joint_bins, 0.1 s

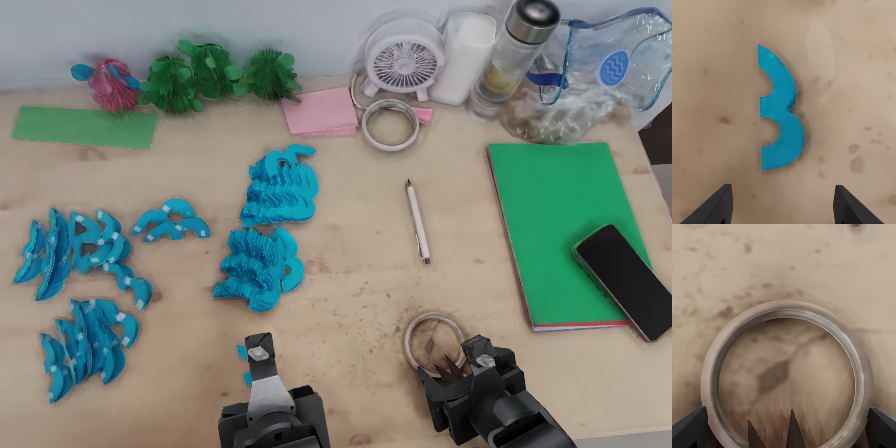R joints -18 2 14 -84 -9 11 56, 519 -71 19, 64 31 -70, 43 -90 -1, 75. L joints 59 -25 -89 98 45 89 -83, 461 160 81, 34 22 -92, 26 -96 -13, 48. Camera 458 98 666, 37 -2 -93, 1 -100 3

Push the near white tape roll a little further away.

128 128 127 128 128 128 128 192 128 128 128 128 128 128 128 123
